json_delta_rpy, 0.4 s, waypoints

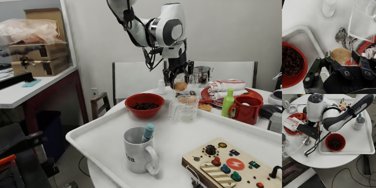R 805 149 86, 21 4 -98, 91 -36 18, 63. Camera 159 -364 396, 58 72 -39, 76 -65 -6

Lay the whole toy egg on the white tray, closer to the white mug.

{"arm": {"position": {"x": -43.8, "y": -1.3, "z": 31.9}, "rotation": {"roll": -0.3, "pitch": 0.2, "yaw": 9.3}, "grip": 0.28}}
